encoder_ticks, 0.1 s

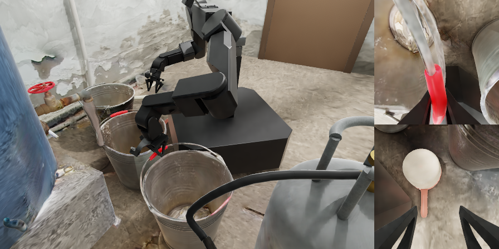R joints 14 43 4 -98 -31 40 47, 390 -304 270, 32 37 -87, 76 -65 0, 59. L joints 45 -66 -74 102 105 69 -59, 401 410 338, -23 -1 -97, 58 -81 -13, 16. Torso joints 300. Base. Camera 426 1118 956, -15 -81 -56, -98 19 0
2210,2534,2091,932,1692,2501,2579,59,2562,1296,1203,3210,3240,2834,1381,16,300,0,0,2048

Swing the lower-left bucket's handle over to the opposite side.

2210,2534,2091,932,1692,2501,2579,60,2561,1296,1203,3207,3241,2829,1381,44,300,0,0,2048
